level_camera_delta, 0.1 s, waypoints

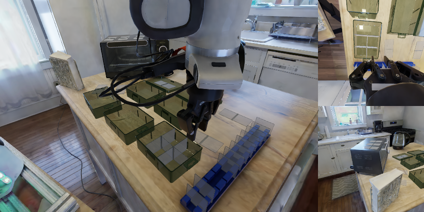R 86 282 316, -2 100 7, 74 -3 68, 43. Camera 384, -2 54 84, 100 4 0

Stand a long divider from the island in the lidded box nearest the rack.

R547526526505496509514
